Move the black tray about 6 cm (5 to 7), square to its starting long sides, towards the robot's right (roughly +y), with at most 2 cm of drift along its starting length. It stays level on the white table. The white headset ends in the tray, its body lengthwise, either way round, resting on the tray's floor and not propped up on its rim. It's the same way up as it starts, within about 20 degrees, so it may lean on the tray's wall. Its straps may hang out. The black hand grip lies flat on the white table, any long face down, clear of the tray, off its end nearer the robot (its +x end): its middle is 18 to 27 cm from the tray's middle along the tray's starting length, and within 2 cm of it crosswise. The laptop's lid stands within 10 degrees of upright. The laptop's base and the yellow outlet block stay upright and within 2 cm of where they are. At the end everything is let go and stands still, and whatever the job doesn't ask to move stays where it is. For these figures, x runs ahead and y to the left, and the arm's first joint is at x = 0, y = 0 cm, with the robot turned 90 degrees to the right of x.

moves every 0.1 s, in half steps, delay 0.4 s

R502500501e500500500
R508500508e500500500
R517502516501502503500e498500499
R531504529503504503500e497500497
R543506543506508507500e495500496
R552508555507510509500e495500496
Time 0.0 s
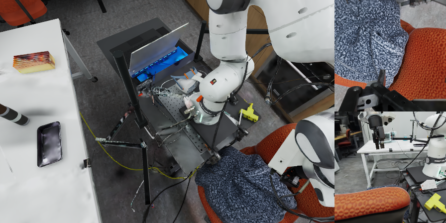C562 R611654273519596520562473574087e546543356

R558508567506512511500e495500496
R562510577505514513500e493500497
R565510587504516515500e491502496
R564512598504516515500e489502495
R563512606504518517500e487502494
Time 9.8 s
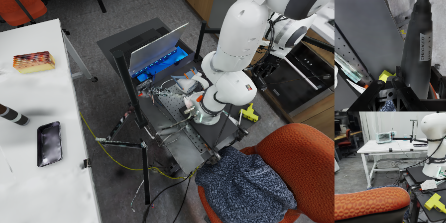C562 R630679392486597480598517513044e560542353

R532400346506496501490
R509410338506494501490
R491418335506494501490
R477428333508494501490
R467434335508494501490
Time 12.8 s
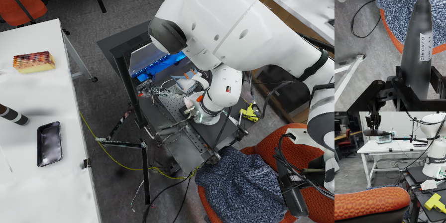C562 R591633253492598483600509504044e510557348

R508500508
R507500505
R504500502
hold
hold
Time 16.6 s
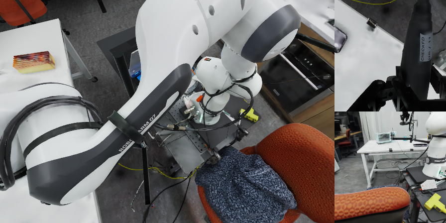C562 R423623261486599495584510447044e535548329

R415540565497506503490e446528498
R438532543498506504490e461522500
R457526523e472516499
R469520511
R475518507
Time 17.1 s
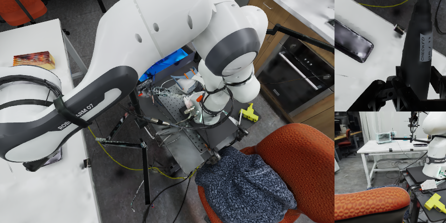C562 R401631281486599495581508442044e523553327

R477518507
R477520512
R478520515
R481520514
R487514510
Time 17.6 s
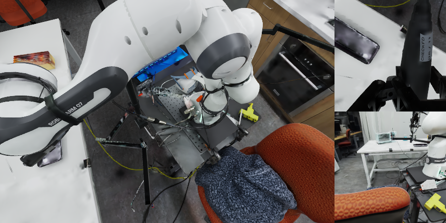C562 R397632284485599495580509441044e520555327

R495508502
hold
R503496497
R505494498
R504494502
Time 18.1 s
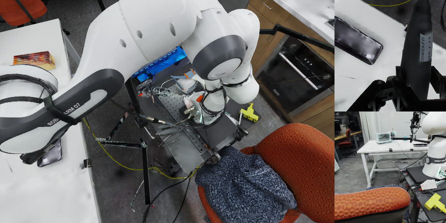C562 R394634286484599495579509440044e518556327

R504496502
R504496502
R504496502
R504496502
R504496502
R504498502
R504498502
R504500502
R506502502
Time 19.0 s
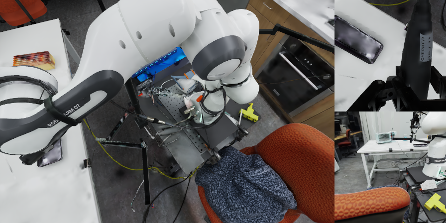C562 R394634285484599494579510440044e518556327

R506502502
R506502502
R494524484500494500490
R482546466501486503490
R463584434502474505490
R441620405502466510490
R424644388503460512490
R411652383503458514490
R407654388503458514490
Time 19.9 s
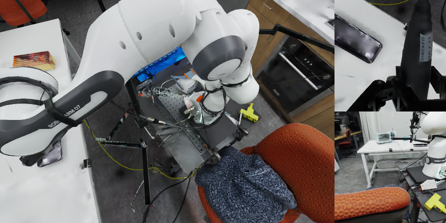C562 R394636283484598494581510442044e517557326

R406652396503460514490
R415656415502466512490
R424660430500472511490
R439664450499480508490
R452666466498484506490
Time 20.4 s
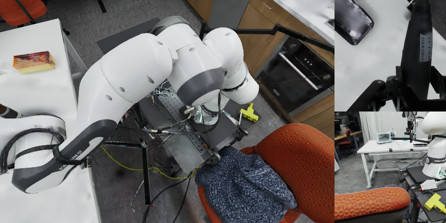C562 R386660264480598492591516462044e508569316

R461648479498490506490
R467628486496492505490
R472600488497494503490
R475578487497494503490
R477558488497494503490
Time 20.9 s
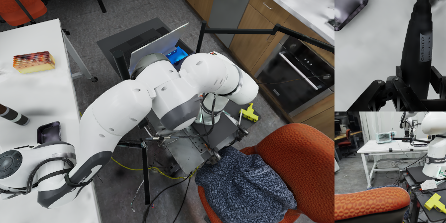C562 R380686255477597491594520473044e498587309

R480548487497494503490
R482536490495494502490
R482526490495494502490
R483520493495494502490
R485516494497494503490
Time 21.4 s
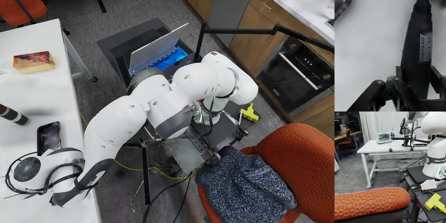C562 R378705254477597491594521474044e493599307

R486516492497494503490
R488518493497496503490
R489518495
R493514497
R496510498
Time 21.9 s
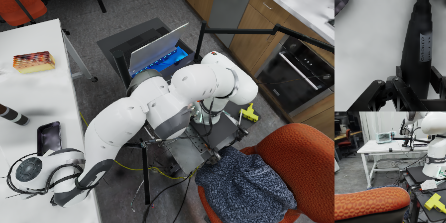C562 R377706254476597490595521475044e492601307

R500510500
R502510501
R504510502
R506510502
R506510502
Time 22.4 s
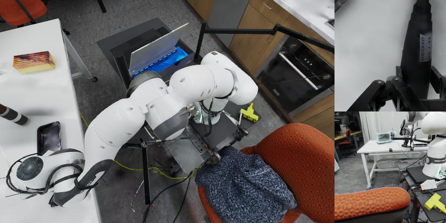C562 R375707253475596488595522476044e492602307

R506510502
R506510502
R506510502
R506510502
R506510502501500498519
R506508502501500498519
R513484506501500498519
R517454507501500498513
R522396514500502500500
R533352523500504500500
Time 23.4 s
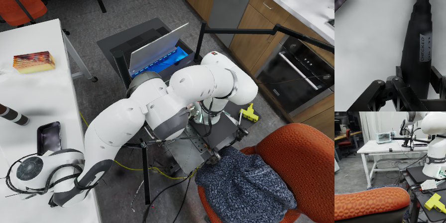C562 R375707253475596488595522476047e492602307

R525346548497526497500
R517356571495546491500
R506398587494564489493
R495436592493572486493
R486464588493576486492
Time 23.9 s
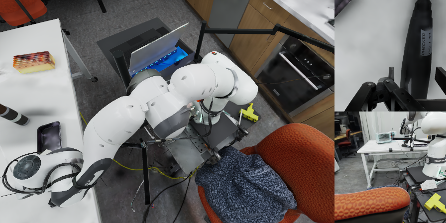C562 R374701253473596487594523475063e492600308

R477476582492578488500
R467476575491578490495
R456474570491578492500
R457474560492570492500
R458474552494564493500
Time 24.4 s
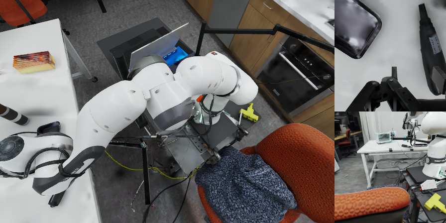C562 R369688266474596491579516441055e494591311

R466474538496550494500
R473474527495540496500
R484474517499528497500
R492474509501518498500
R498472506502512496500
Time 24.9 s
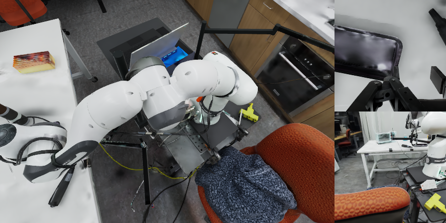C562 R362688279475597496549509413051e491596313

R500472504502510496500
R501470507502510496500
R502470510502510496500
R501474507501506498500
R503482503
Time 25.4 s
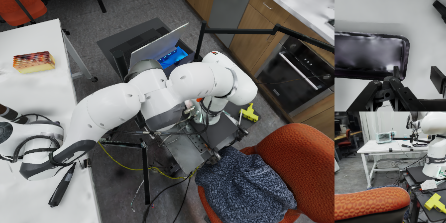C562 R360688281475597496539507408051e489599314

R506490501
R509496500
R509498500
R506496501
R506496501
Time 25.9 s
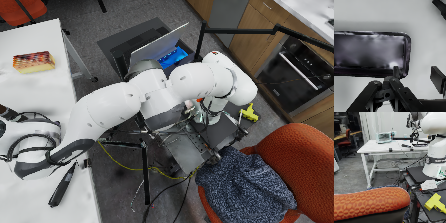C562 R359685282476597498536507407051e489600314

R506496501
R506498502
R507500503
R506502502
R506502502
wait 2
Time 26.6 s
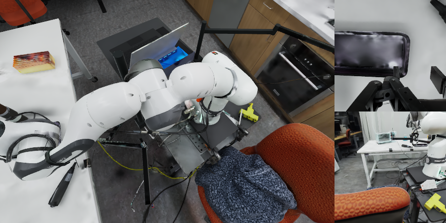C562 R359685281476597498536507407051e489599314

hold
R496500500
R496500500
R496500500
R496500500
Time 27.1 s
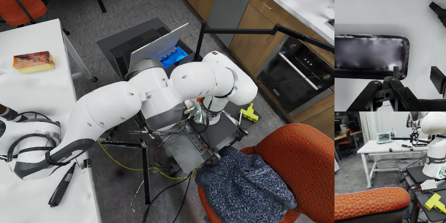C562 R360685282477597498536506407051e489598314

R496500500
R496500500
R494530499500500504500
R493562501499500506500
R487588499
R480604496
R475596491
R469582486
R465562485494498504500
R463548484494498504500
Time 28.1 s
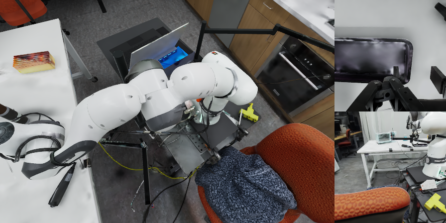C562 R360691283475597499535508407051e489600313

R465540485492500503500
R467538486493500501500
R473530486493500501500
R477524488493500501500
R483518488
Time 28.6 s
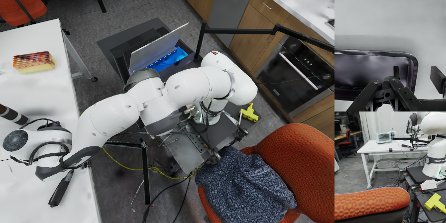C562 R359703283475597500536509407051e487608313

R486512487
R486510487
R486510487
R485508489496502500460
R484498487497500501460
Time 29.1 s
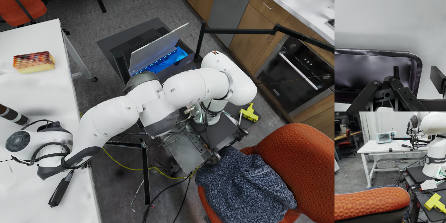C562 R357706283474597499536509407051e485613314

R486486483497500501460
R492486483499500502462
R496486485499500502471
R498488488499500502481
R501490494500500500485
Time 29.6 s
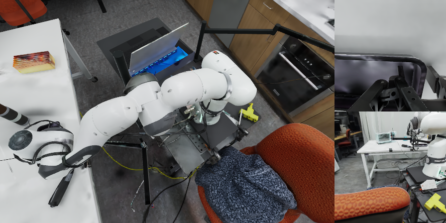C562 R356710283475597498536507407033e484616316

R502492496500500500485
R502494496500500500485
R503498499
hold
hold
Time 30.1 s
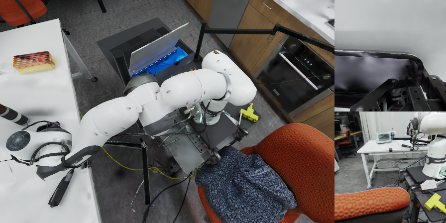C562 R355708282474597497536507407014e484618316

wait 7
R513498506
R522500510501500498490
R539500517
R551500522502500496490
R563500530
R571500533502500494490
R570500535502500494490
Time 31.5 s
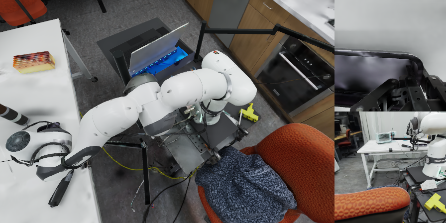C562 R356708281474597497536506407014e485616315

R566500533502500494490
R554498530
R544496528
R529496524
R520496520
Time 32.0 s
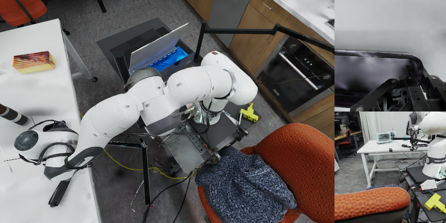C562 R364708283475597498535507407014e488605312

R511498516
R505498513
R503498512
R501498513
R500498511
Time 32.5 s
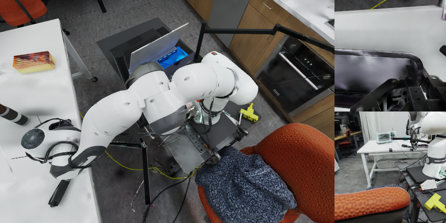C562 R370708285477597499535507406014e491598311

R499498508
R498500506
hold
hold
hold
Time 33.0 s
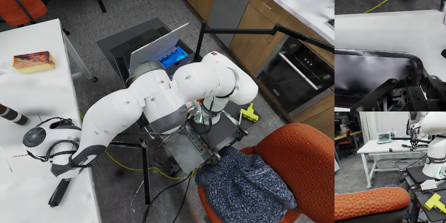C562 R371708287477597499535507407013e492597311

hold
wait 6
R499500497500498500521
R499498497500498500521
R499476497500498500523
R496452498500498500515
